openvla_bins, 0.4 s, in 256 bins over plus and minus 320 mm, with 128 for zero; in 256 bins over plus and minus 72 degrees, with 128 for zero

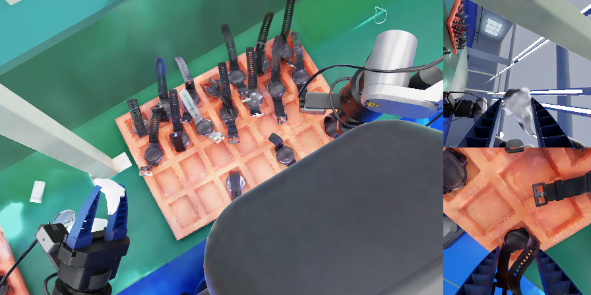R 279 -53 879, 0 23 97, 15 -96 22, 52. L -172 73 574, 29 -95 -10, -48 -6 -88, 44. Camera 897, 0 -22 -97

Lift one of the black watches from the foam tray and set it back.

128 128 129 128 128 128 127 128 128 128 128 128 128 0
